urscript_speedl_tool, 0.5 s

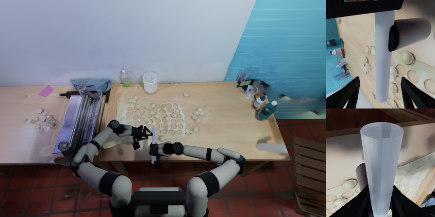R -65 1123 413, -35 90 25, -93 -36 -3, 24. L -97 1091 505, 79 61 2, -61 79 -2, 54. Camera 1270, 0 84 55, 100 0 0

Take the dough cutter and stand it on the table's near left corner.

speedl(in_tool([0.000, 0.000, 0.000, 0.00, 0.00, 0.00]), a=5) # right
rq_move(255) # right
speedl(in_tool([0.003, 0.003, 0.046, 0.02, 0.01, 0.01]), a=5) # left
rq_move(101) # left
